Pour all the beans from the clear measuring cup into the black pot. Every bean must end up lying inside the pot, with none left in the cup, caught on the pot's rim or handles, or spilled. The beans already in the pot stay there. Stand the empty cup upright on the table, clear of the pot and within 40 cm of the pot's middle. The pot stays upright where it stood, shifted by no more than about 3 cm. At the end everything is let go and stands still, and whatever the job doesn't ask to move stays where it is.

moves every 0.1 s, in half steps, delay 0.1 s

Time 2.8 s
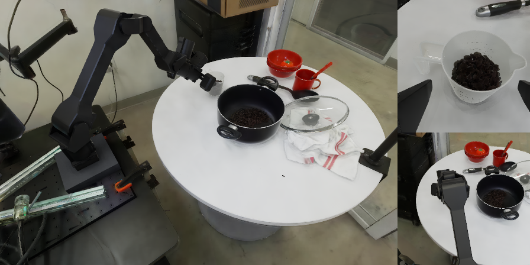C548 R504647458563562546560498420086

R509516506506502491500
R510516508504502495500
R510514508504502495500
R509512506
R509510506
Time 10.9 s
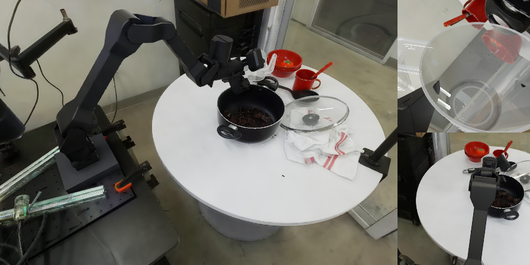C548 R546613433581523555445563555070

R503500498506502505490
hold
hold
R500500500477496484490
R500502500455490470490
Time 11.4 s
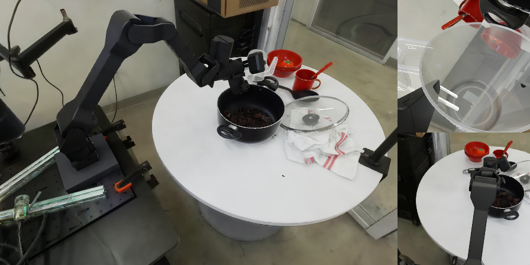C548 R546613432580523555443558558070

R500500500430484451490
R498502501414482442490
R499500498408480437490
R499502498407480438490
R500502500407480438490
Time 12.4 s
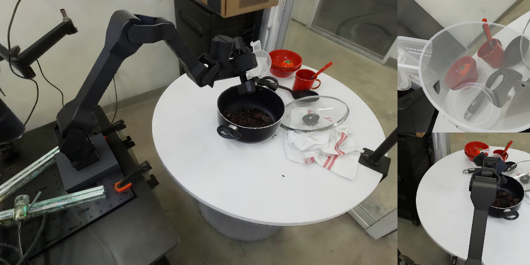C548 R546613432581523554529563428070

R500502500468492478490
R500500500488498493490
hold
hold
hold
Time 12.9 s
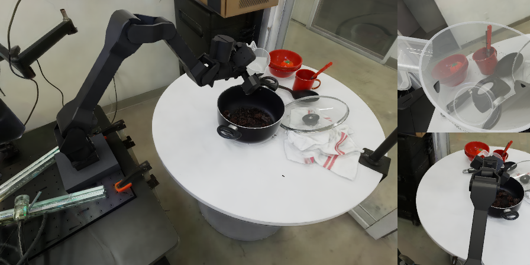C548 R546614432581524554541543420070

hold
R488510518494498502490
R460534562479494505490
R414560612457486508490
R375576636440480507490
R355574631435476504490
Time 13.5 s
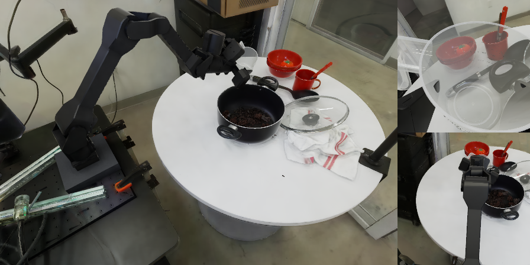C548 R534621447576537554546528416070

R368560600442478501490
R409536558460484498490
R463516520482494498490
R494504502
hold
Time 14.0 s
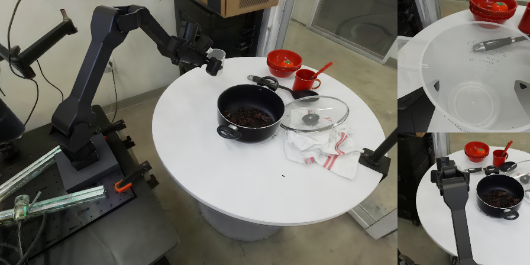C548 R511631464568555548559498419070

hold
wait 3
R502514499
R502524499
R500530500
R498524501
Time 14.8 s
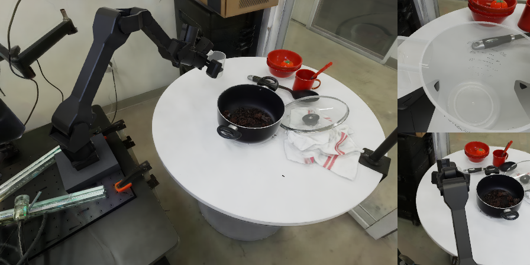C548 R511634464569555548558498419070

R500524500
R500526500
R501528502
R500522500
R498524501
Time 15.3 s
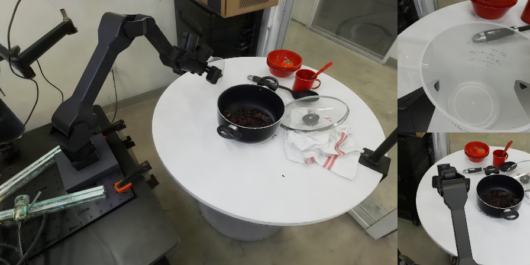C548 R511640464569555548558497419070

R500526500
R500526500
R500524500
R501522502
R501518502
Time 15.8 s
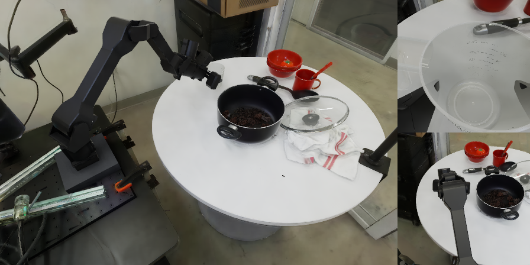C548 R511646464569555548558497419070

R500518500
R500516500
R500514500
R500512500
R501508502
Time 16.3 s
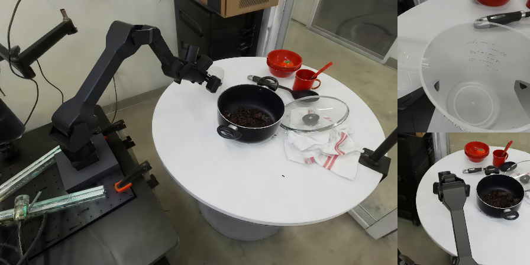C548 R511651463569555548558497419070

R501510502
R501508502
R500510500
R500510500
R500510500
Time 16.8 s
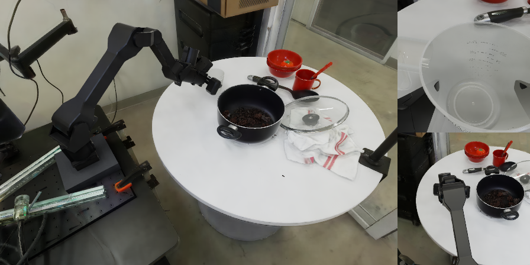C548 R511653463569555548558497419070

R500508500
R500508500
R501510502
R501510502
R500510500
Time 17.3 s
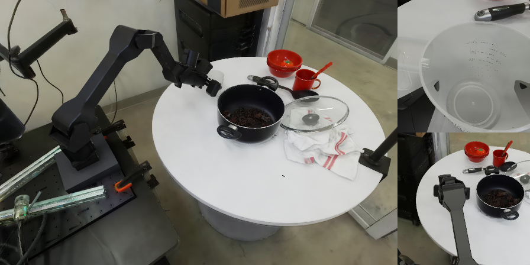C548 R511655463569555548558497419070

R500508500
hold
hold
hold
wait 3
R500500500500500500516
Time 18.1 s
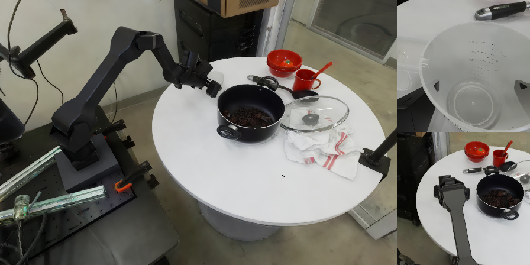C548 R511656463569555548558498419070

R502500499500500500516
R500500500500500500514
hold
hold
hold
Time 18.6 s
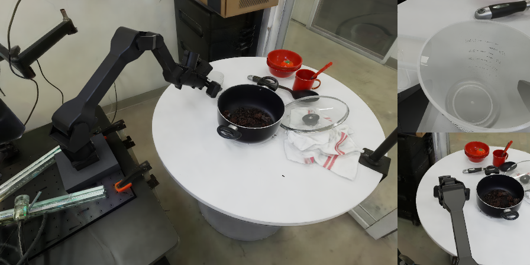C548 R511657463569555548558498419085

hold
R487490492
R476478483
R457456469
R444440461
R445426458
R450422462
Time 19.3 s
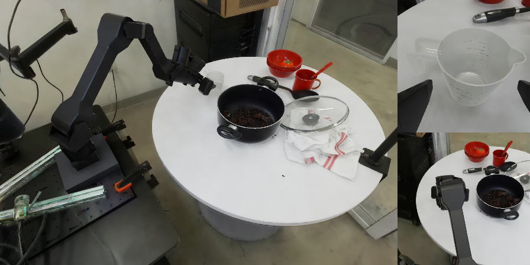C548 R502647457569555548558497419085

R462436473
R474454479
R487476492
R496492498
hold
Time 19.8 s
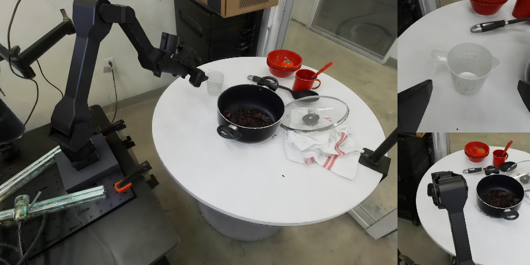C548 R495634452569554548558497419085

hold
hold
hold
hold
hold
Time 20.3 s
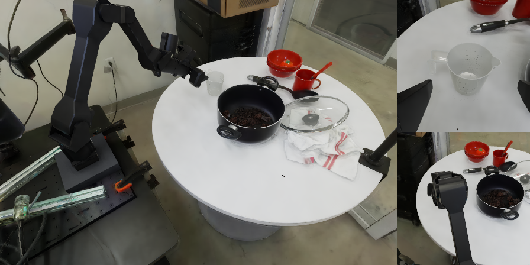C548 R495634452569554548558497419085

hold
hold
hold
hold
hold
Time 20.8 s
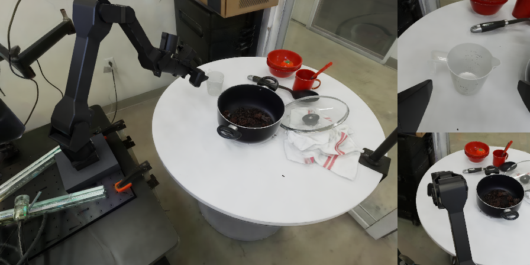C548 R495634452569554548558497419085

hold
hold
hold
hold
hold
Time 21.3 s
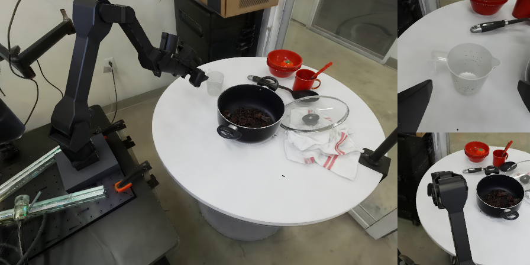C548 R495634452569554548558497419085

done
